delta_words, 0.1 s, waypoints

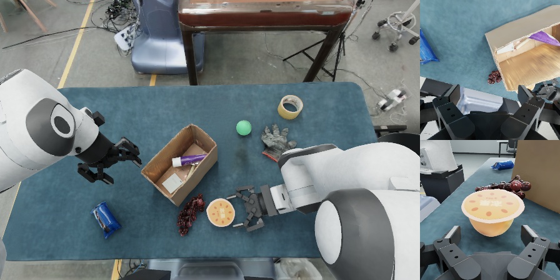R 62 819 88, -91 37 -19, -21 -1 98, 85. L -246 599 170, 32 92 -23, 85 -17 49, 82. Camera 847, -2 91 41, 100 2 0

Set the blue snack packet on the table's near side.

R right 56 up 10 away 11 tipaway 0 open 1 L left 67 down 54 near 35 ccw 3 tipleft 1
